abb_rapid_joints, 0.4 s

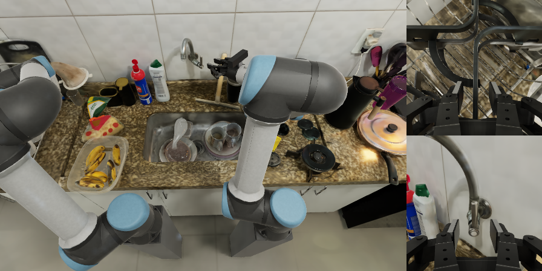R joints -193 -66 124 -212 -36 -21, 615 -45 302, 69 67 -26, 70 -72 0, 36. L joints -143 -60 84 -138 -87 -7, 517 828 247, 29 29 -91, 71 -71 0, 30. Camera -177 18 998, 52 -1 -85, -2 -100 0
T_ROB_R: MoveAbsJ [-192.7,-66.2,123.9,-211.8,-36.1,-21.3], vmax, fine, tool0;
T_ROB_R: g_MoveTo 36.1;
T_ROB_L: MoveAbsJ [-142.8,-60.4,84.3,-138.2,-86.8,-7.1], vmax, fine, tool0;
T_ROB_L: g_MoveTo 30.1;

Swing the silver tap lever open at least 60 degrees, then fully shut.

T_ROB_R: g_MoveTo 35.9;
T_ROB_L: MoveAbsJ [-143.0,-64.5,84.6,-134.2,-86.7,-7.3], vmax, fine, tool0;
T_ROB_L: g_MoveTo 30.2;
